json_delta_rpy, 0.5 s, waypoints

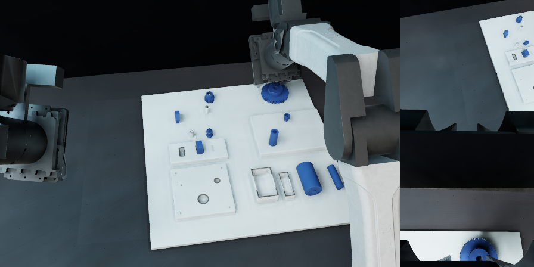R 569 -254 46, 64 0 -77, -1 -100 0, 49. L 297 169 178, 59 -16 -79, -26 -97 0, 30. Camera -112 -3 708, 64 -9 -76, -15 -99 -2

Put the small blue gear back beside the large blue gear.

{"right": {"position": {"x": 2.6, "y": 68.5, "z": 47.5}, "rotation": {"roll": -0.1, "pitch": -8.1, "yaw": 6.9}, "grip": 0.52}, "left": {"position": {"x": -0.1, "y": 0.0, "z": -0.3}, "rotation": {"roll": 0.1, "pitch": 0.1, "yaw": -0.1}}}
